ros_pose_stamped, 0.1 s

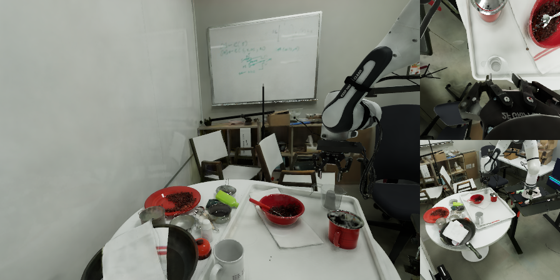R 432 -334 134, 2 0 -100, 99 13 2, 56. Camera 394 549 512, 55 -80 -24, -83 -55 -7
pose: {position: {x: 0.4320, y: -0.3345, z: 0.1336}, orientation: {x: 0.660, y: 0.751, z: 0.006, w: 0.011}}
gripper: {position: 0.0557}

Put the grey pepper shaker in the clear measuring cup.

pose: {position: {x: 0.4181, y: -0.3260, z: 0.1903}, orientation: {x: 0.660, y: 0.751, z: 0.000, w: 0.001}}
gripper: {position: 0.0701}
